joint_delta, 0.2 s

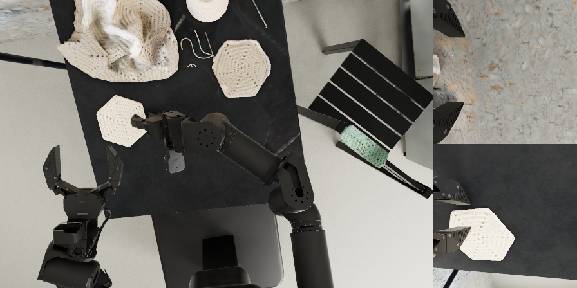R joints -65 -6 75 -53 42 -38 51, 498 156 31, 15 46 -88, 1 89 46, 42. L joints -3 28 17 -152 50 56 19, 507 229 399, 99 -16 -1, -16 -99 -3, 108. Camera 610 -58 1194, -20 0 -98, -15 -99 3

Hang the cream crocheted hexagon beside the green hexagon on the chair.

R499502509509502500491498
